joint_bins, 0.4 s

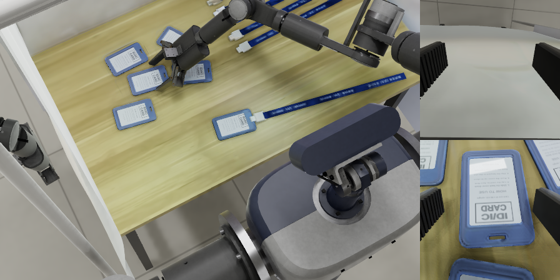R joints -38 92 43 -38 74 56 -64, 620 75 22, 16 68 -72, 98 -22 0, 75. L joints 18 44 120 102 -73 -127 48, 455 422 226, 25 -2 -97, 97 6 25, 74. Camera -137 310 1518, 32 -17 -93, -48 -88 0

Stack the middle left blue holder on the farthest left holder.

134 136 134 152 134 132 104 255 128 128 128 128 128 128 128 253
